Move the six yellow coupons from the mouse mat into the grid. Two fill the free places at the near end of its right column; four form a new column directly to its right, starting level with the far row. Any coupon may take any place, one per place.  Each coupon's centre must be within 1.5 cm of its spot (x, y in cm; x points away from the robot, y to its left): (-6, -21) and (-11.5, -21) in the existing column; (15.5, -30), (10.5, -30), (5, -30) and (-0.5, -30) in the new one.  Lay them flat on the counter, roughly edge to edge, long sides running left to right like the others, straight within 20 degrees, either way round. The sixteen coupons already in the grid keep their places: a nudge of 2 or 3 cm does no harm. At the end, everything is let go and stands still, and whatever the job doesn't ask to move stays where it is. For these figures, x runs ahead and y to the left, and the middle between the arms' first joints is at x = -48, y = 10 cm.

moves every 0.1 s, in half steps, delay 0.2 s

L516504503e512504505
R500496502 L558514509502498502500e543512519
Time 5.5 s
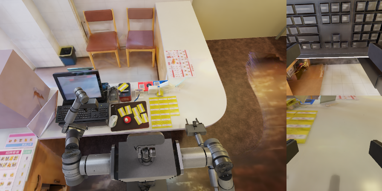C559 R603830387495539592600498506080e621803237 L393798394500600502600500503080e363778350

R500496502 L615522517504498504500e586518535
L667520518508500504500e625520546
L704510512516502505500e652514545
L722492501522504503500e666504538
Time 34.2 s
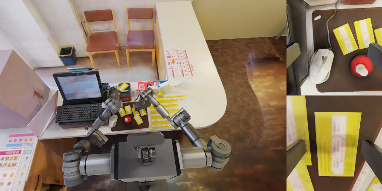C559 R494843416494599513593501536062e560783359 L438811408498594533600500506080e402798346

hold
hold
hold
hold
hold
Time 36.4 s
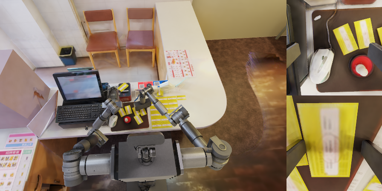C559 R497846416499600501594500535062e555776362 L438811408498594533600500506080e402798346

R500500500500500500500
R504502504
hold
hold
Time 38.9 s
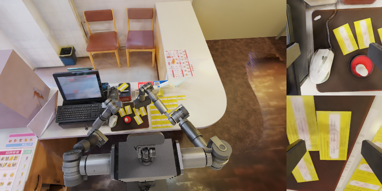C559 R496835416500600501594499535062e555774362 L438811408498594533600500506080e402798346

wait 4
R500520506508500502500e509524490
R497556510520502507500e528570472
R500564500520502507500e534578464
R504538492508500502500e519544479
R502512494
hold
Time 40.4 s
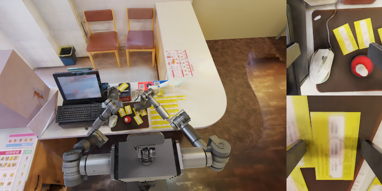C559 R496844416496599512594500534052e559785358 L438811408498594533600500506080e402798346

R500504502
R500504502
R502504504
hold
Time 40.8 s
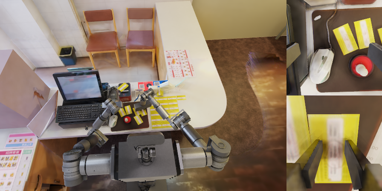C559 R496845417496599512594500534024e559785358 L438811408498594533600500506080e402798346

R500502500
R500504500
R500504500
R500504500
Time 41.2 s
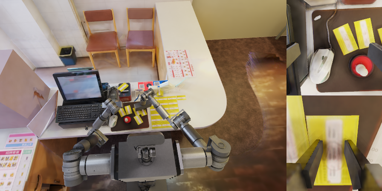C559 R496846418496599512594500533024e559785358 L438811408498594533600500506080e402798346

R500506500
R500506500
R500506500
R500506500
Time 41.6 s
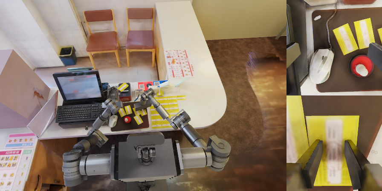C559 R496846418495599513594500533024e559784358 L438811408498594533600500506080e402798346

R500506500
R500500500
R500500500
hold
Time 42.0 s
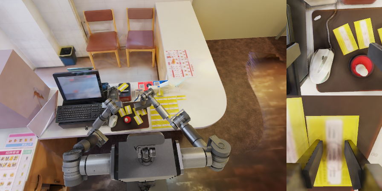C559 R495846419495599513594500533024e559784358 L438811408498594533600500506080e402798346

hold
R508502502
R514502505
R516502505
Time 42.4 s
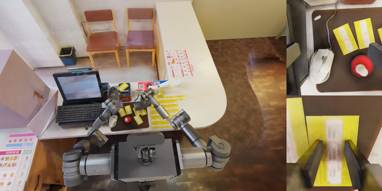C559 R496846419495599513594500533024e559784358 L438811408498594533600500506080e402798346

R514504505
R514504505
R514502505
R512502505
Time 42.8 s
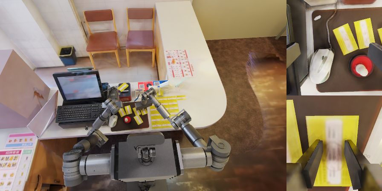C559 R498846420495599514594500534024e561785359 L438811408498594533600500506080e402798346

R508504502
R504490500
R502478500
R502486498494500498539
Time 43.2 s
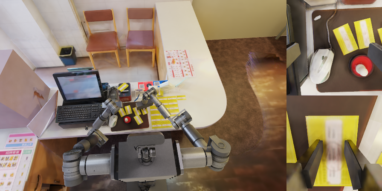C559 R500846421495599513594500533023e562785359 L438811408498594533600500506080e402798346

R502496496488500495539
R500498496484500495518
R498496496484500495500
R500496498488500495500
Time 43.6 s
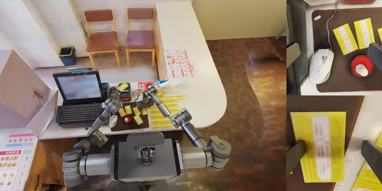C559 R502846420499600505595499533062e560781361 L438811408498594533600500506080e402798346

R498496500
R498496500
hold
hold
